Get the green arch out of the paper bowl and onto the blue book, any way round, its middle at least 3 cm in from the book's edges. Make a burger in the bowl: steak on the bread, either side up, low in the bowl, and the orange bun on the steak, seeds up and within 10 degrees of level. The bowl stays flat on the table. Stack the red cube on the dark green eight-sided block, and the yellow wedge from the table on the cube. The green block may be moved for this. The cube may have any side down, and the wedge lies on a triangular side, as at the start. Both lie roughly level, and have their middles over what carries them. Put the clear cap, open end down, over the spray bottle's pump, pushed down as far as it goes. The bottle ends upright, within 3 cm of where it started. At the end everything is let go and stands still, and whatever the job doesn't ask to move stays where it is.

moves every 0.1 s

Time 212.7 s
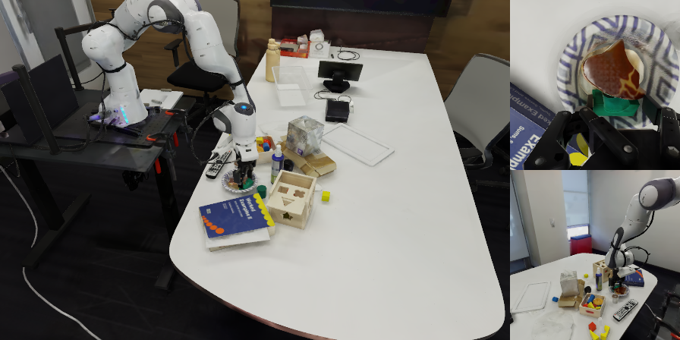C539 R488731513499600502550499587069e431575553

R501506497
R501506497
R500505497
R500505498
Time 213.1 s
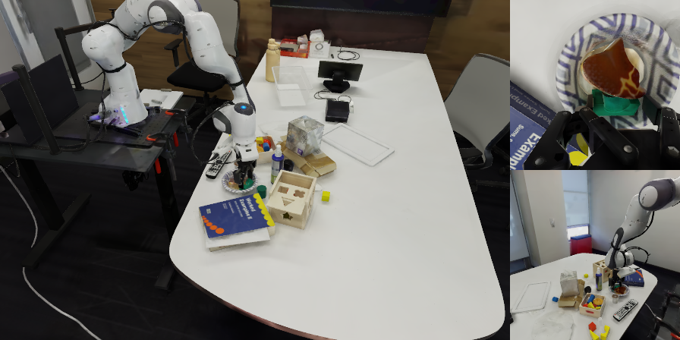C539 R489731512500600501550499587069e431576553

R499505498
R498504499
R498504499
R497503499
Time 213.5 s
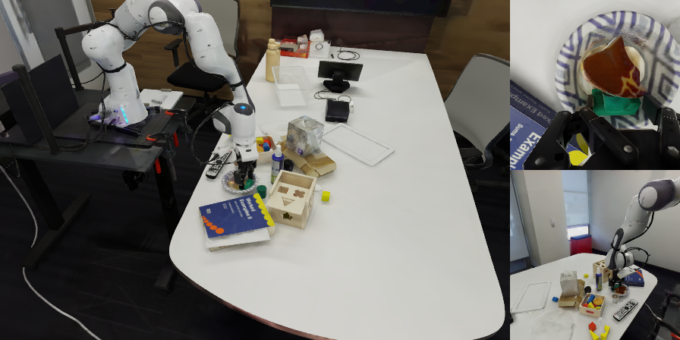C539 R489732512501600500550500587069e432576553

R497503500
R497502500
R497502500
R498500500
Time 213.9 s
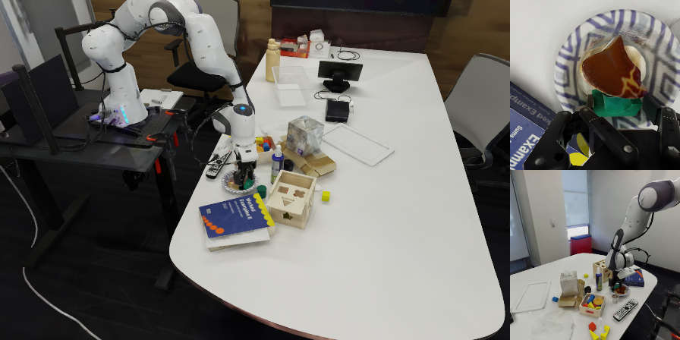C539 R489732512501600500550500587069e432577553

R498499500
R498499500
R498499500
R498499500
R498499500
R498499500
R498499500
R498499500
R498499500
R498499500501501501460
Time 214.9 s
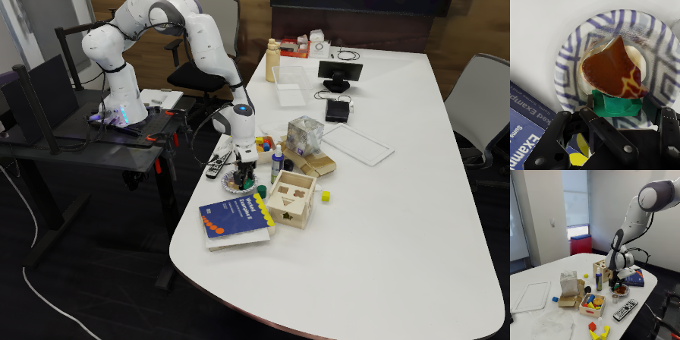C539 R489732512501600499549500587068e432577552

R498499500501501501460
R499499501501500501460
R500499501500500501460
R500499501500500500460
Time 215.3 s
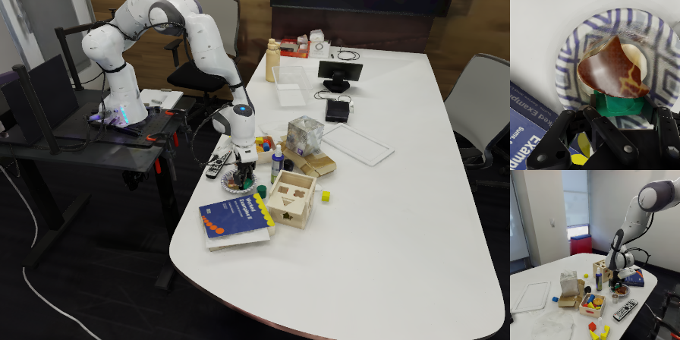C539 R488733512500600500549500587062e432577552

R500499501500500500460
R501499501
R501499501
R501499501
R501499501
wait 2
R500492502
R499485502
R499479502
R499472502
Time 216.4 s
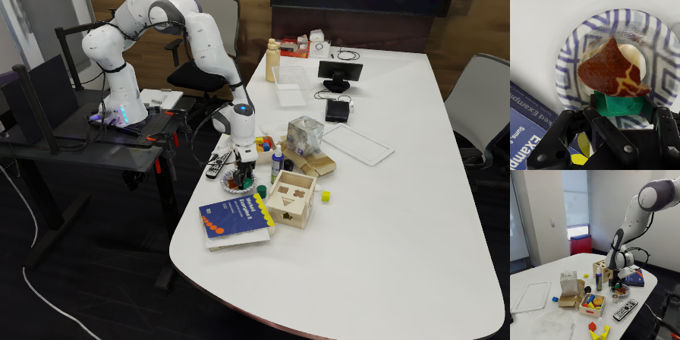C539 R488732512499600500549500587062e432576553

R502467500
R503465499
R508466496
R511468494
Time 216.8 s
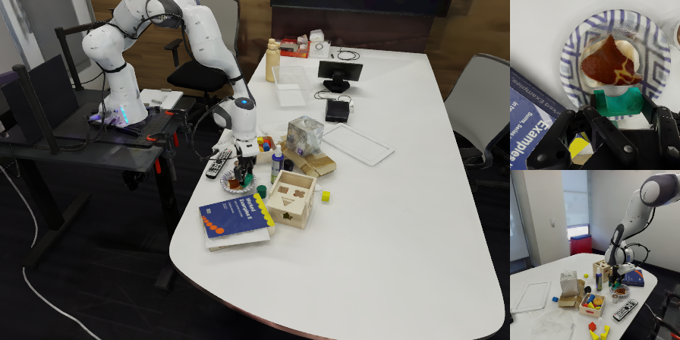C539 R489725511499600500549500587061e430571554

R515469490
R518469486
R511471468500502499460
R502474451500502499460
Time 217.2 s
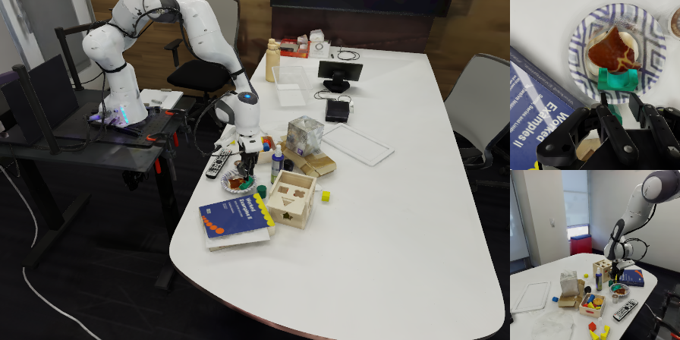C539 R491718507499600500549500587031e428569554

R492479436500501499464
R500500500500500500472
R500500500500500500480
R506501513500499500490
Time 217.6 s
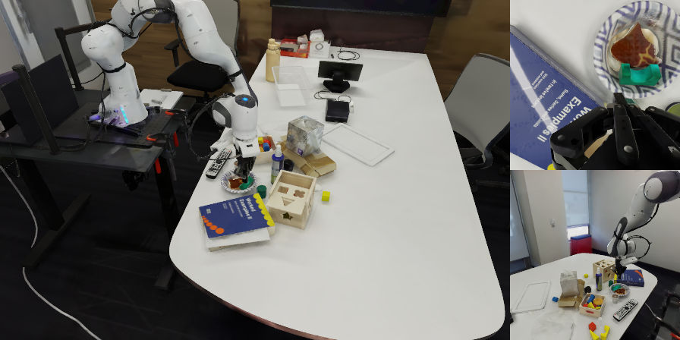C539 R489717500497600501549501587000e427568551

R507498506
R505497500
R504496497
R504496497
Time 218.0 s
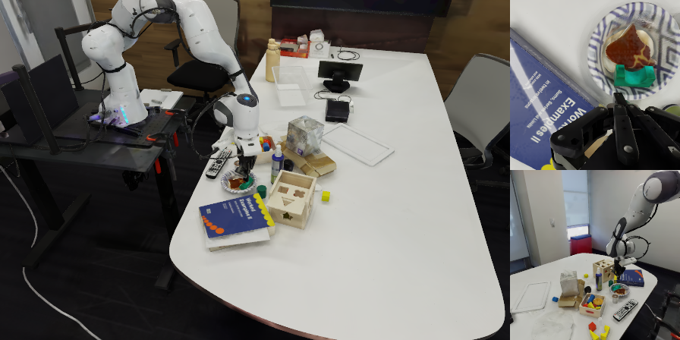C539 R489717501497600501549501587000e427569551

R504501507504502498540
R504507518510502497540
R503509524513502497540
R503510525515502496540
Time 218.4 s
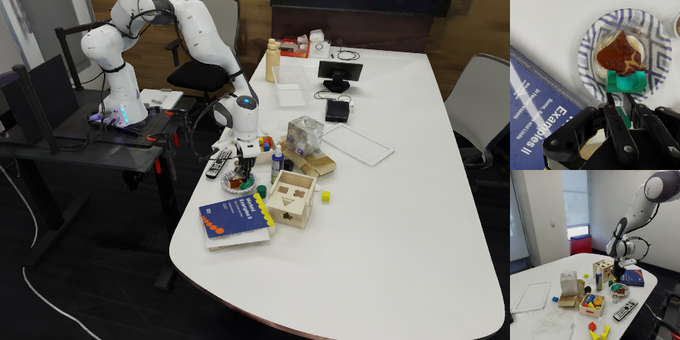C539 R489719506497600508551495586024e426569549

R504508519512501496540
R505507515510500496540
R506505510507500497531
R507504507505500497522
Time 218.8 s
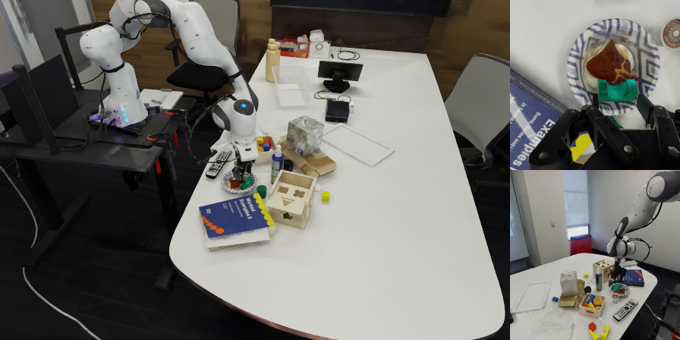C539 R488720509498599515552488585060e425569546

R508503505504500497512
R508502503503500497500
R508502503503499498500
R507502502503499498500
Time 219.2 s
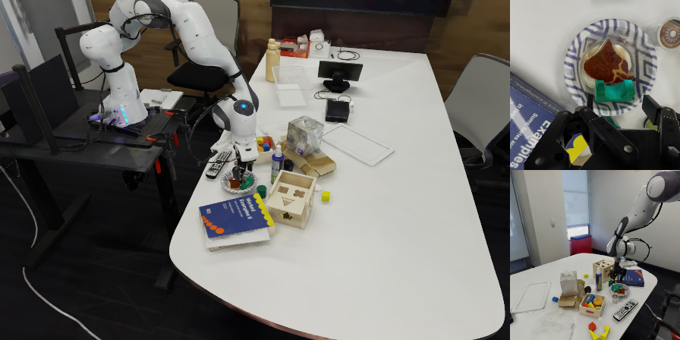C539 R488720510499599517551486585068e425569545

R506502501
R505502500
R502502500
hold
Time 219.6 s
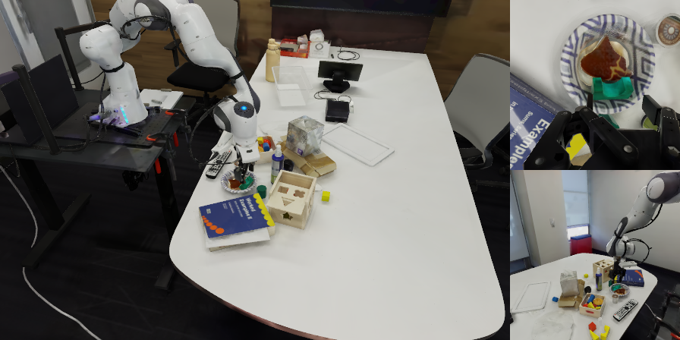C539 R490721510500598518551484585068e425570545

hold
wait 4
R499506501496500502500
R497512502492500504500
R497512502492500504500
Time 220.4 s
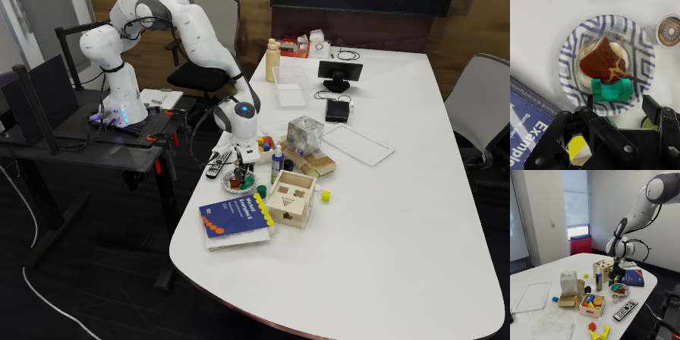C539 R490722511499598518551485585068e426571545

R498515501491500504500
R498516498491500504500
R497515495491500503500
R498512492492500502500
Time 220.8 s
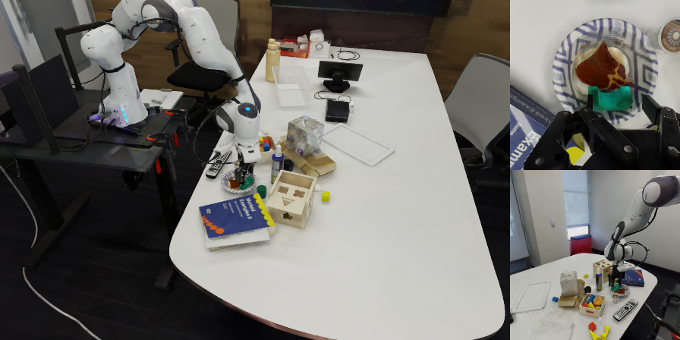C539 R489726514496599514550490586068e429573548

R499510491493500501500
R499511492494501501500
R499513493495501501500
R499513493495501501500
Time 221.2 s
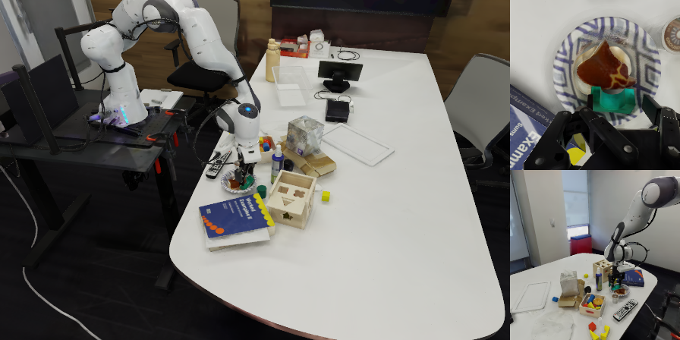C539 R489726513496599513551491586068e429574549

R498515494495500501500
R498516494495500501500
R498516494495500501500
R498516494495500501500
R498516494495500501500
R498516494495500501500
R498516495495500501500
R498516495495500501500
R498516495495500501500
R498516495495500501500
R498516495495500501500
R498516495495500501500
R498516495495500501500
R498516495495500501500
R498516495495500501500
R498507494495500501500
R499498494495500501500
R499494493495500501500
R499490493495500501500
R498490493495500501505
R498491494495500501505
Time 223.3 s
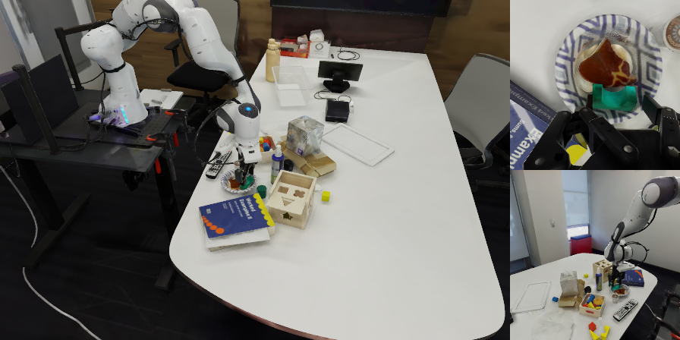C539 R490726512496599513551491586071e429574549

R497492495496500501505
R497493496496500501500
R496494496496500501500
R496494496496500501500
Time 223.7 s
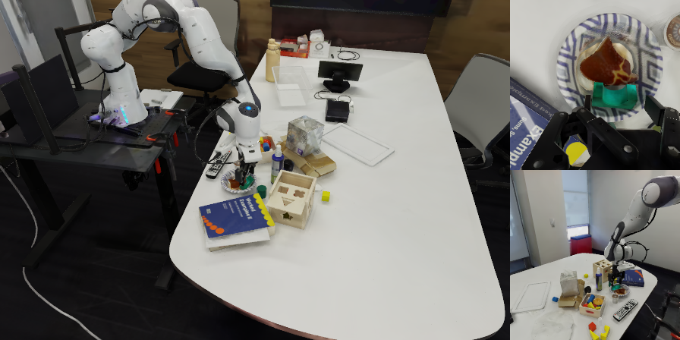C539 R490725512496599512550492586074e429573549

R497495498496501501500
R497496500
R497497501
R497499501
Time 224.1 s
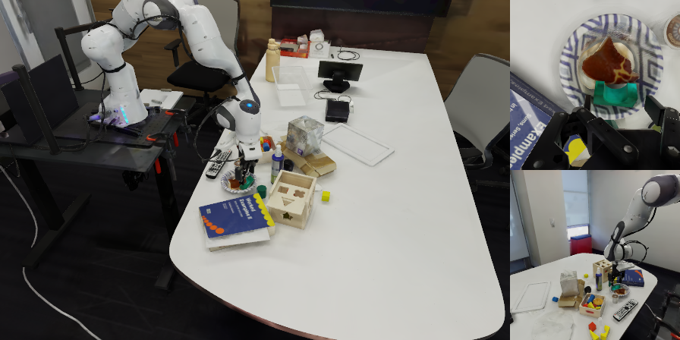C539 R489724511495599509551495586074e429572551

R497500500
R498500499
hold
hold
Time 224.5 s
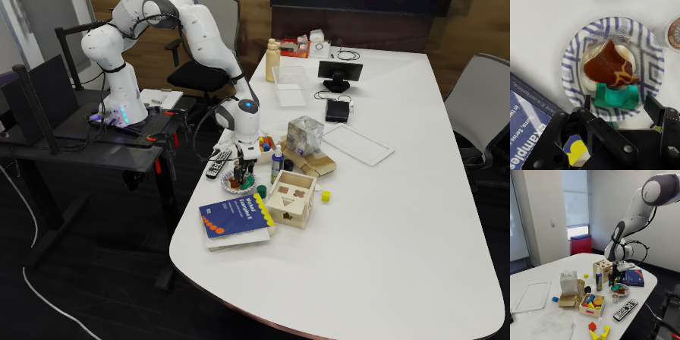C539 R488724511495600508551495586074e429572551

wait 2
R502505500
R502508501
R502512501
R502515501
R502516501
R502517501
R503518502
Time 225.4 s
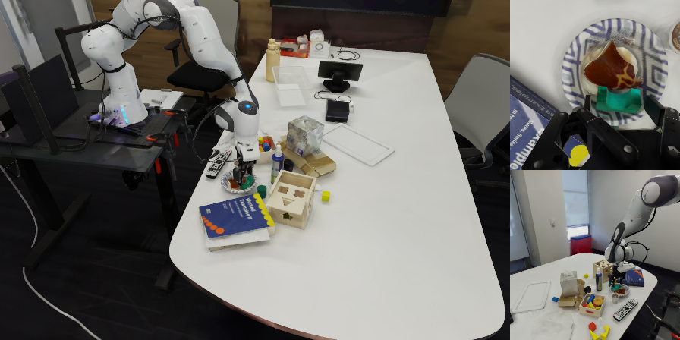C539 R487726512494600508551496586074e429573551

R504515501
R505513501
R505512501
R506510500
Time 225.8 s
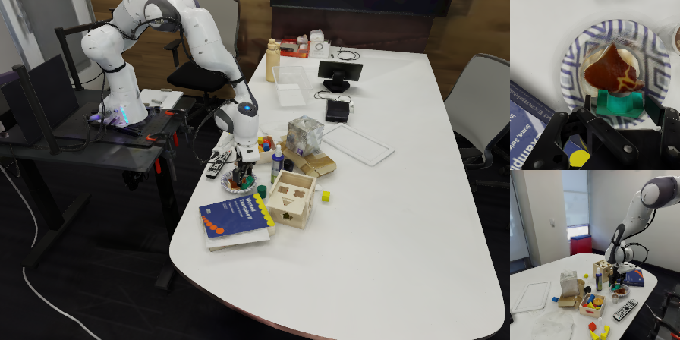C539 R487728512494600508551496586074e430574551

R506510500
R506509500
R506509500
R506509500
R506509500
R506508499
R505506498
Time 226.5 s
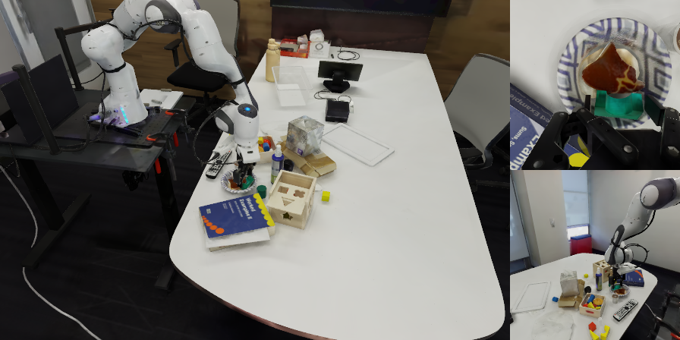C539 R488729512494600508551496586074e430575550

R504504498
R503502498
hold
hold
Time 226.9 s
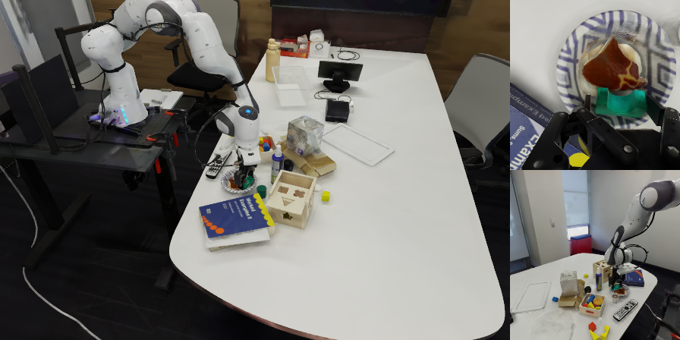C539 R489730511495600508551495586074e430577549

R500498502
R499498502
R499498502
R499498502
R499498502
R499498502
R499498502
R499498502501500500460
R498498501501499500460
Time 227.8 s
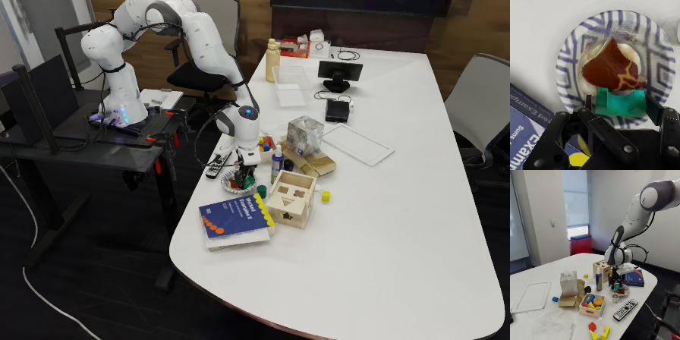C539 R489730512495600509551495586067e431577549

R498498501501499501460
R498498501500500501460
R498498501500500501460
R498499501500500501460
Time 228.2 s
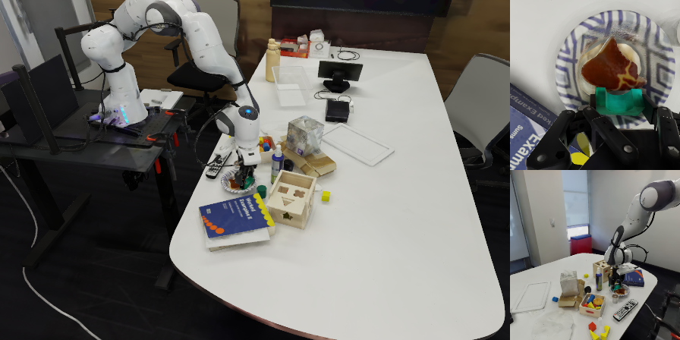C539 R489730512495600509551495586062e430577549

R498499501
R498499500
R498499500
hold
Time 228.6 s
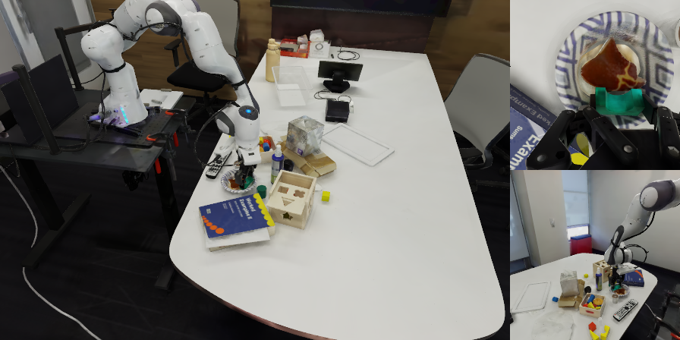C539 R489730512495599509551495586062e430576549

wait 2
R499490499
R499480499
R498468500
R498460501
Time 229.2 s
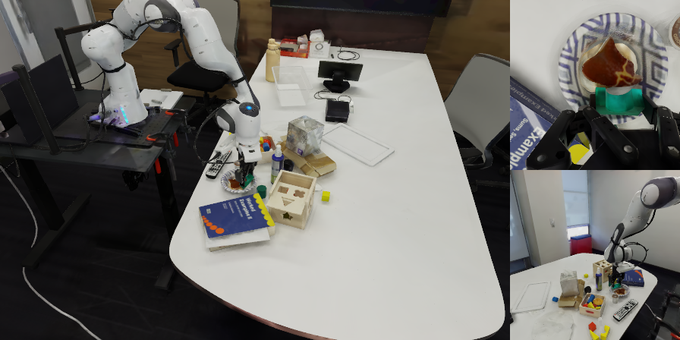C539 R489725512495599509551495586062e429573550

R496459496495501495490
R495462491490502489490
R491474472484502483490
R487486455481503479490
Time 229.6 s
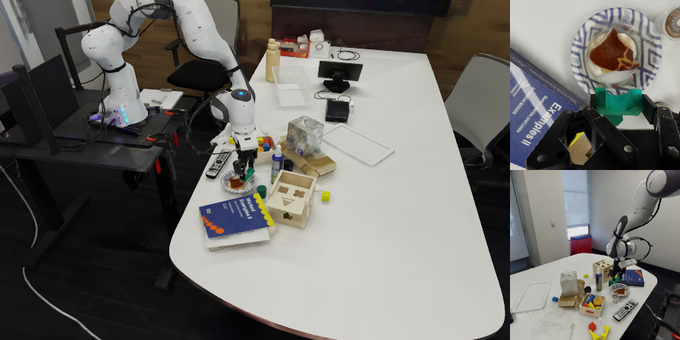C539 R490715506506600499552498586062e425565551

R484496442481502478490
R484501433482502479490
R487503430482502478490
R491505430481503477490
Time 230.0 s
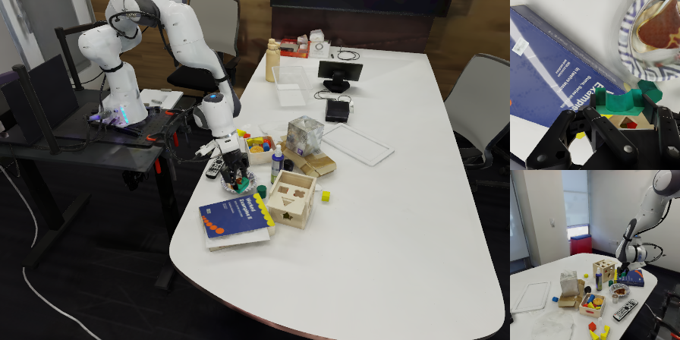C539 R484713487526594480554503584062e419566539

R496509443482502479490
R500512455485501482490
R505516472490500487490
R511518483494500491490
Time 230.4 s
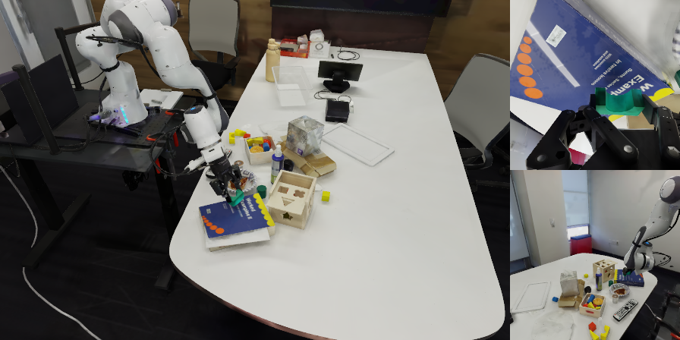C539 R480717475538587468556506582062e412574525

R515515489496500494490
R517512492496500495490
R515509493496499495490
R513507493497499496490
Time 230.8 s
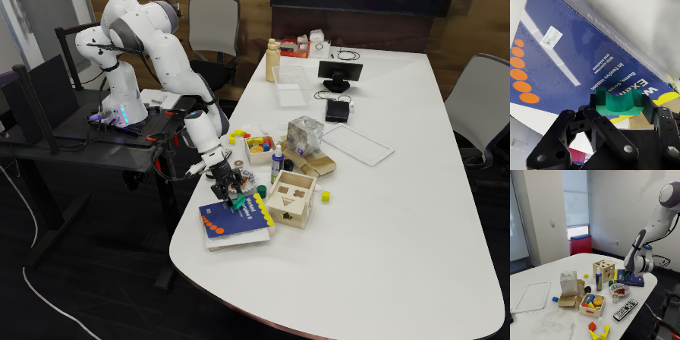C539 R481720474540586467557505582062e412578523

R511506493497499496490
R510505493497500496490
R510504493497500496514
R509503493497500496514
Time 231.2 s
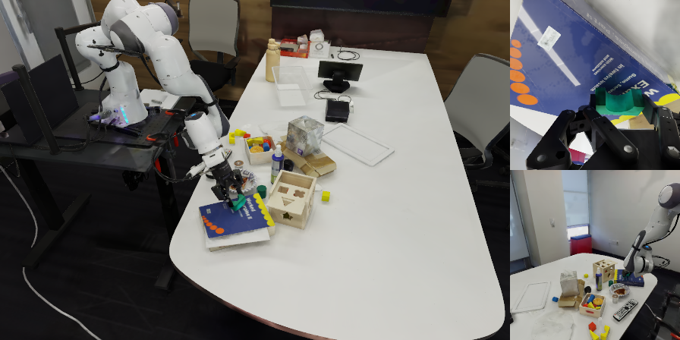C539 R482721474540586467557505582064e412580522

R509502494497500496514
R509502494497500497509
R509502494497500497500
R507503495498499497500
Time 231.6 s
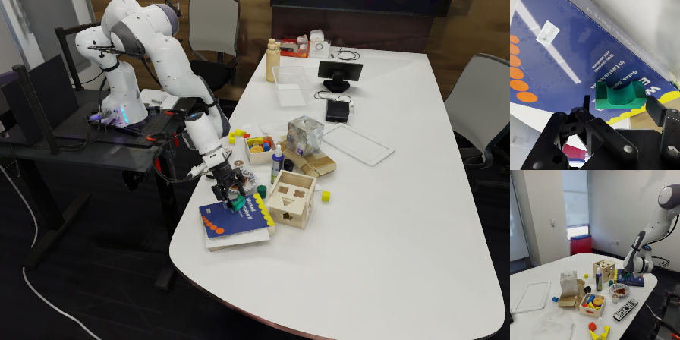C539 R483720473541584466557506582076e413581522

R505503497
R502503497e500505498
R500501498
R499499498
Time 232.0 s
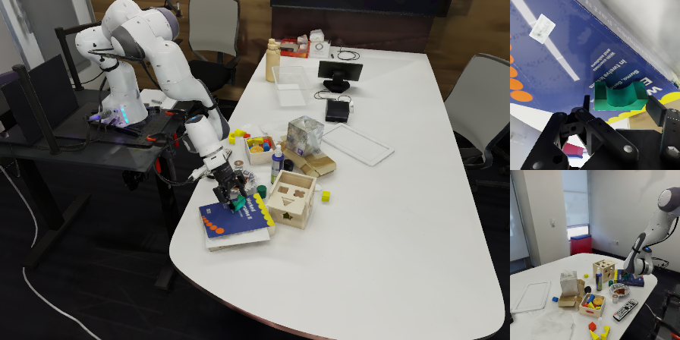C539 R484722472543583465555506583076e413583521

R498498499
R499498500
R498498501
R499498501
